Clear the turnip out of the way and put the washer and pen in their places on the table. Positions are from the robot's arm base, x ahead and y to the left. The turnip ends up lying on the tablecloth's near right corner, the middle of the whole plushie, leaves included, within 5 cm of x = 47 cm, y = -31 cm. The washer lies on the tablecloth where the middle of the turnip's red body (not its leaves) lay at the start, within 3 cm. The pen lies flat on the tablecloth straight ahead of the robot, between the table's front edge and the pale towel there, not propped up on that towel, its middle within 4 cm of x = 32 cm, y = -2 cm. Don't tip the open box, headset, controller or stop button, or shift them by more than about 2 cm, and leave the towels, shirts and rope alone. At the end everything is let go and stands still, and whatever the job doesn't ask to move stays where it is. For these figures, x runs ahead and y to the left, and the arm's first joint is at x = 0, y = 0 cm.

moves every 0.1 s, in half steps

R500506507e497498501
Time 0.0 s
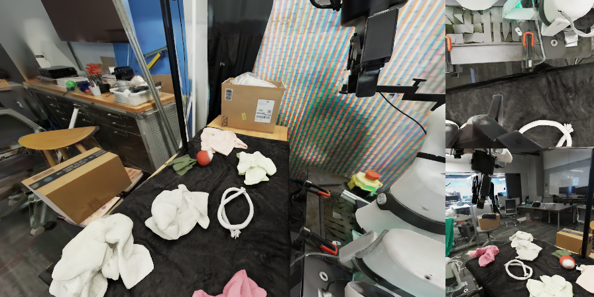C534 R564521316519595477449489415082e660456289

R497524529e488496499
R497552561502496501500e475492498
R500586604504494501500e458486498
R511618640506490499500e440480500
R531646664505486496500e425476504
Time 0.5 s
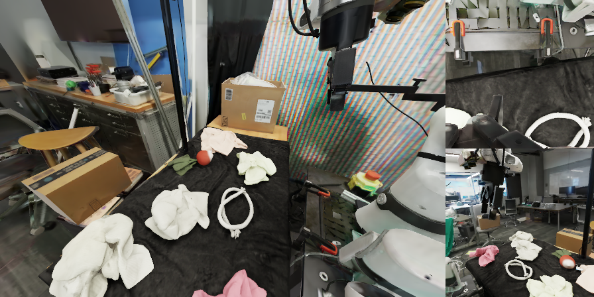C534 R564533329519596480451491413082e655455289

R557666676503480495500e415474515
R584680675502474494500e411476524
R612688666499470494500e412478534
R637688644496464495500e415480544
R655686617492460494500e421484553
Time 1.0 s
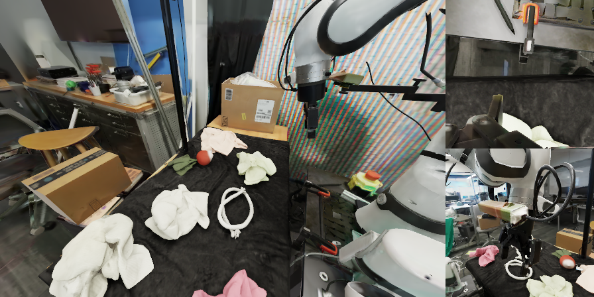C534 R582566360525595484466493406082e640451293

R663678584488456497500e428488560
R663666552484454499500e438492567
R652652521481454504500e448494569
R636634498481456507500e461498568
R617614480482460509500e472500563
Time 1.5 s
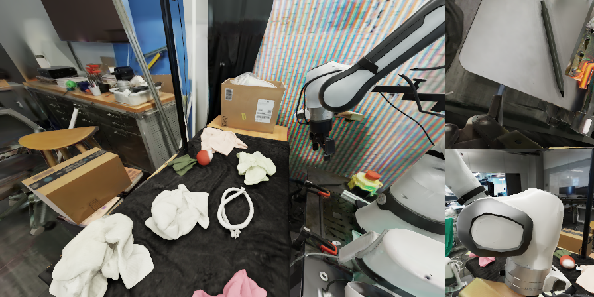C534 R610596367529594481492483402082e629449304

R594592472483464510500e482502555
R571568473486470510500e487502544
R546546483492480509500e493502532
R528524495497488505500e498502518
R515512503501492503500
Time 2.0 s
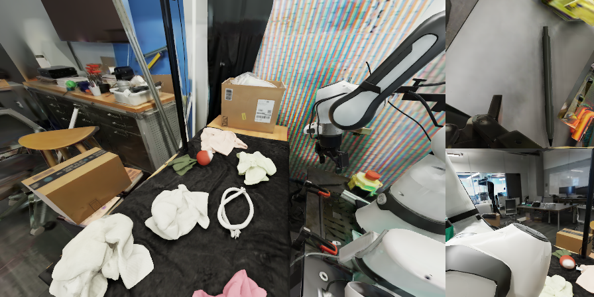C534 R621606361528593478506475403082e627449311

R510504507
R509502508
R507502507
R507502507
R508502506
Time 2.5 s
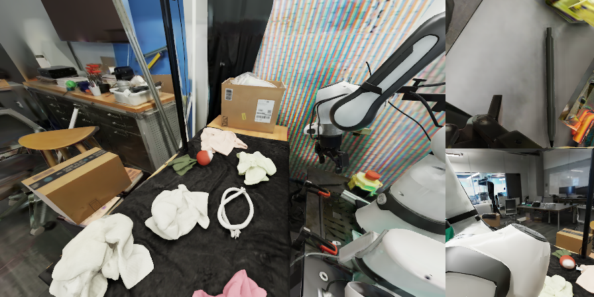C534 R621607362528594479508476403082e627449312

R508502503
R504502501
hold
hold
hold
hold
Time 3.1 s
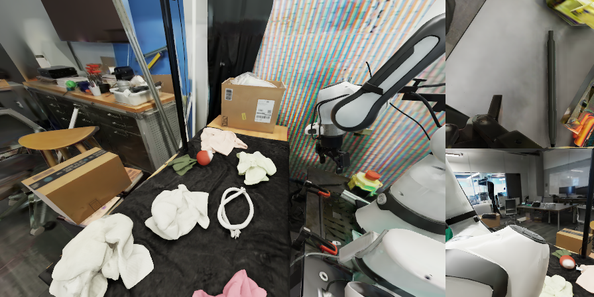C534 R622607362528594479509476403082e627449312

R501504498500500500487
R501510496501500498487
R503514492501500498490
R504516491502502497487
R504518491501504496488
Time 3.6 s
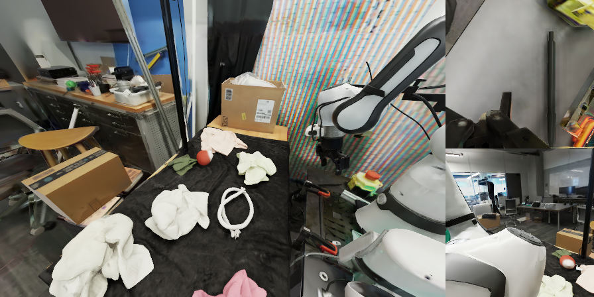C534 R623608361528594480510476403064e627449313

R503518492501504496488
R503518492502504497485
R503520492503504495487
R503518492503504495490
R502518489503504495487
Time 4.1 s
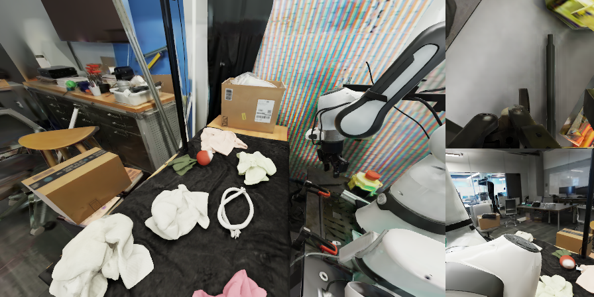C534 R624611360530594481510477403043e626450316

R501518491502504497488
R501518491502504497490
R501518491505504496494
R501518491505504496494
R500518493505504496500
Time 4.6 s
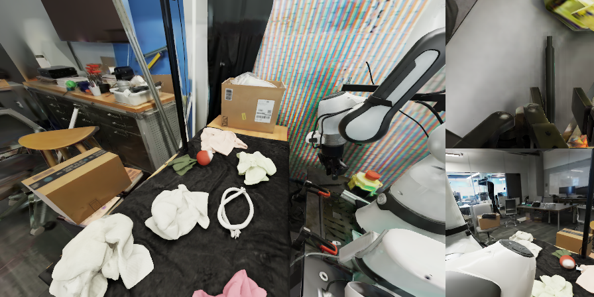C534 R625614359531594483510479403025e625450319

R500518493504504498500
R501518496504504498500
R501516496504504498500
R501518496506504499500
R501518496506504499500
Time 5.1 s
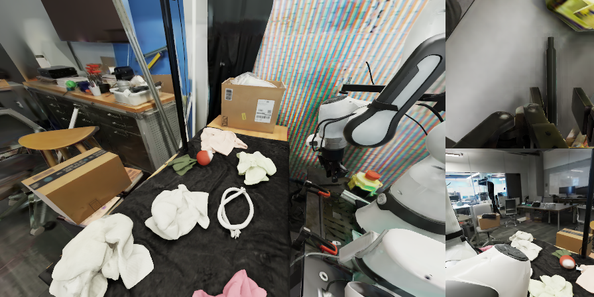C534 R625617358531594485510481402025e625451323

R501516496506506499500
R502518494506506499500
R503518495506506499500
R503516495506504499500
R505516496504506501500
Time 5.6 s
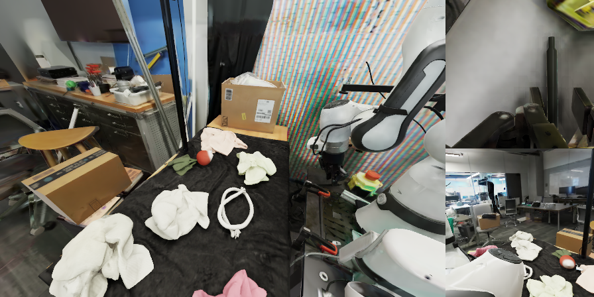C534 R626620357531594488510484402025e625452326

R504516498503506499500
R506516499503506499500
R504516501
R503516502
R504516505
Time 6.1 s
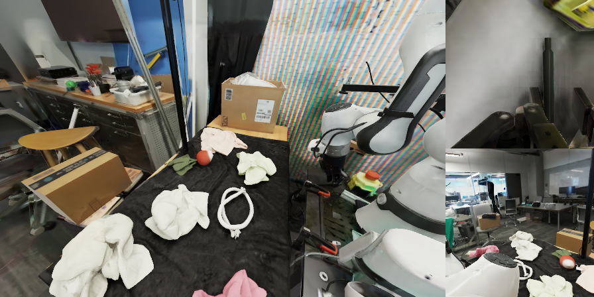C534 R627622356531594488510485402025e625453329

R503516509
R503516509
R504516512
R505516511
R505516511
